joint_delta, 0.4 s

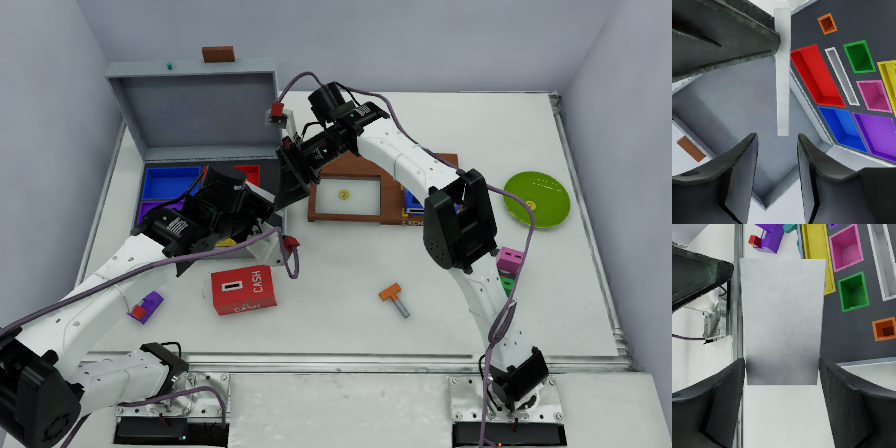R joints 36 139 128 -48 -60 -12, 343 119 176, -31 85 -42, 77 -3 -64, 59. L joints -31 65 51 -32 -6 97, 313 183 222, 65 -26 -72, -56 47 -68, 31. Camera -166 6 976, 49 0 -87, 1 -100 0

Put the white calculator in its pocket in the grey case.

R500500500500500500488 L506498492502503506499
